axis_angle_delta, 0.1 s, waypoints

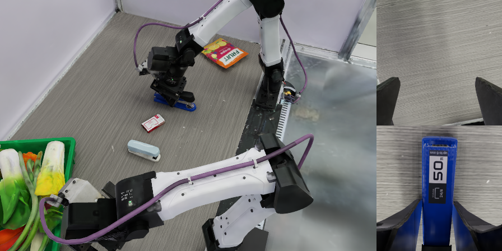R 312 -130 19, 36 1 -93, 4 -100 1, 36. L 241 400 167, 55 -12 -83, -17 -98 3, 86. Camera 4 561 868, 20 -57 -80, -94 -34 0

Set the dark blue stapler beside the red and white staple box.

right position: 0.7 -0.4 0.2; rotation: -0.12 -0.61 -0.78 2.5; gripper: 0.0
left position: 0.0 0.0 0.0; rotation: 0.34 -0.08 0.94 0.6
